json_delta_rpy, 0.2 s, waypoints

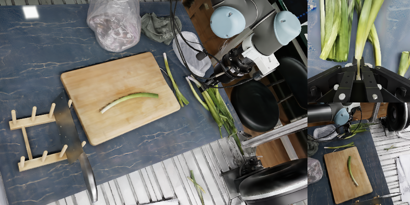R 583 286 23, -1 0 -100, 20 -98 0, 7. Camera 788 -391 762, -23 51 -83, 39 83 40

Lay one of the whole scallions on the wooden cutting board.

{"arm": {"position": {"x": 1.1, "y": -0.2, "z": 15.3}, "rotation": {"roll": 0.1, "pitch": 0.0, "yaw": 0.0}, "grip": 0.00}}
